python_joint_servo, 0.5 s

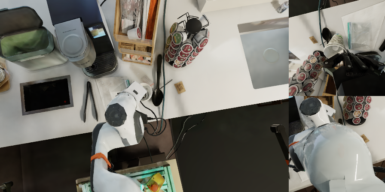R joints -1 -13 -15 -147 -21 155 11, 502 -142 152, 32 -19 -93, 20 97 -13, 7. Camera 355 -159 1028, 13 -3 -99, -20 -98 0
arm.servo_j([-0.012, -0.231, -0.261, -2.567, -0.375, 2.714, 0.200])
arm.gripper.move(0.007)

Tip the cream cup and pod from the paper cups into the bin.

arm.servo_j([-0.032, -0.125, -0.284, -2.592, -0.406, 2.864, 0.211])
